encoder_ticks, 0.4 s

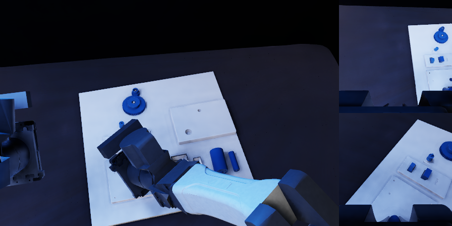R joints 37 109 63 1 0 0, 370 30 40, 57 44 -70, 61 -79 0, 13. L joints -9 81 73 -43 -6 -7, 346 210 190, 63 1 -78, 2 -100 0, 23. Camera -3 3 823, 57 -9 -82, -15 -99 0
2472,3283,2770,2058,2048,2043,13,1949,2972,2877,1557,1979,1964,23

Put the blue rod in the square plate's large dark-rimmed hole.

2473,3257,2697,2151,2053,2047,0,1949,2972,2877,1557,1979,1964,23
